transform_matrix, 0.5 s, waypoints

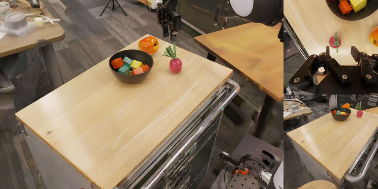R 570 -243 147, -20 9 -98, 88 -42 -22, 57. Camera 56 544 686, 48 -58 -66, -77 -64 0
matrix: 0.428 0.882 -0.199 0.570 0.904 -0.418 0.090 -0.243 -0.003 -0.218 -0.976 0.147; gripper: 0.057

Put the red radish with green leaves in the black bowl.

matrix: 0.465 0.854 -0.234 0.549 0.885 -0.455 0.096 -0.242 -0.024 -0.252 -0.967 0.072
